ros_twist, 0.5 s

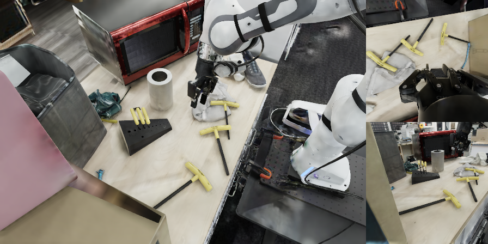R 455 88 163, 1 38 -92, 33 87 37, 45. Camera 246 659 824, 26 -56 -79, -90 -43 0

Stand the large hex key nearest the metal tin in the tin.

twist: {linear: {x: -0.102, y: -0.026, z: -0.100}, angular: {x: 0.04, y: 0.98, z: -0.67}}
gripper: {position: 0.045}
